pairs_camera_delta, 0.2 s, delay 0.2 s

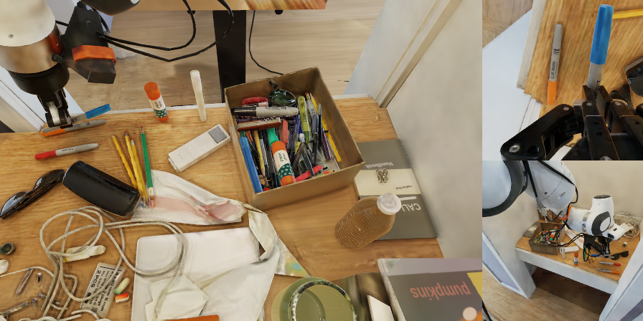R -331 -76 556, -23 45 86, 38 86 -35, 10. Camera 553, 0 -45 -89

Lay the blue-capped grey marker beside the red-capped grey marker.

position x=-47 y=+15 z=+33 rotation rx=+0.7 ry=-1.7 rz=+7.3 grip=-10
